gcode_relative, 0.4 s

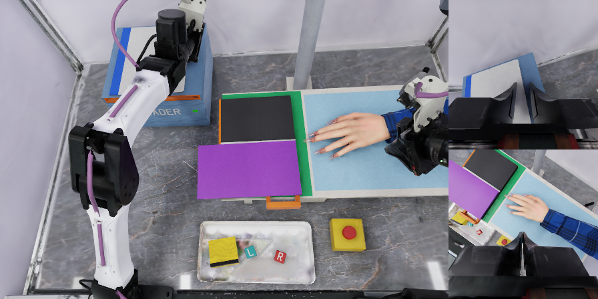R 285 -239 256, 61 47 -64, 62 -79 0, 0. L 632 201 180, 91 -3 -41, -16 -95 -28, 28. Camera -4 4 835, 43 11 -89, 6 -99 -10

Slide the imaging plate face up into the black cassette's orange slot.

T2 G91 G1 X-0.2 Y10.2 Z-0.1 A-0.1 B-0.1 C-0.3 S27.9
